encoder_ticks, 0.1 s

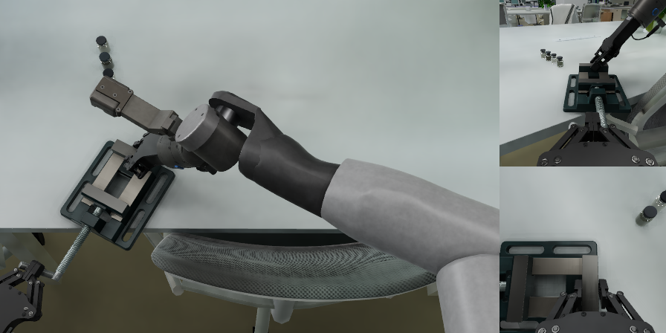R joints 77 1 -97 -61 79 39 3, 499 192 46, 26 56 -78, 90 -43 0, 21. L joints 50 19 -26 -108 -33 -20 -45, 304 311 70, 90 -44 -5, -44 -90 0, 0. Camera 146 -6 867, 38 1 -93, 3 -100 0
2927,2057,944,1354,2949,2497,2078,21,2613,2264,1751,814,1677,1821,1535,0

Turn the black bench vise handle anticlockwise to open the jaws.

2927,2057,944,1354,2949,2497,2078,14,2602,2272,1748,833,1671,1819,1528,0
